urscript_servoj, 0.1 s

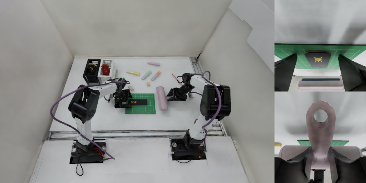R joints -5 105 67 -55 -20 85, 309 -236 55, -1 34 -94, -100 -2 1, 29. L joints -31 115 73 -43 14 -117, 311 52 14, -2 -25 -97, 100 -5 -1, 82. Camera -110 19 852, 52 -3 -85, -4 -100 0
servoj([-0.0845, 1.8275, 1.1716, -0.9666, -0.3458, 1.4772]) # right
rq_move(170) # right
servoj([-0.5397, 2.0039, 1.2818, -0.7458, 0.2372, -2.0415]) # left
rq_move(19) # left

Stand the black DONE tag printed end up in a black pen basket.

servoj([-0.0845, 1.8275, 1.1716, -0.9649, -0.3457, 1.4772]) # right
rq_move(255) # right
servoj([-0.5416, 2.0063, 1.2702, -0.7227, 0.2640, -2.0639]) # left
rq_move(18) # left
